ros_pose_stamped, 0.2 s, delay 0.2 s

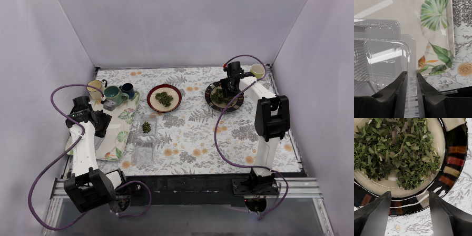R 469 -245 83, 50 -4 -87, 13 -98 12, 49. L 216 384 156, 43 -1 -90, -35 -92 -16, 11. Camera -183 28 944, 51 2 -86, 0 -100 -2
right_pose: {position: {x: 0.4685, y: -0.2454, z: 0.0827}, orientation: {x: 0.963, y: 0.081, z: 0.255, w: 0.042}}
right_gripper: {position: 0.0487}
left_pose: {position: {x: 0.2160, y: 0.3840, z: 0.1557}, orientation: {x: -0.957, y: 0.191, z: -0.215, w: 0.039}}
left_gripper: {position: 0.0108}

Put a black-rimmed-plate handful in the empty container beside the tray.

right_pose: {position: {x: 0.4671, y: -0.2434, z: 0.0821}, orientation: {x: 0.962, y: 0.090, z: 0.255, w: 0.032}}
right_gripper: {position: 0.0481}
left_pose: {position: {x: 0.2161, y: 0.3840, z: 0.1559}, orientation: {x: -0.957, y: 0.192, z: -0.215, w: 0.039}}
left_gripper: {position: 0.0036}
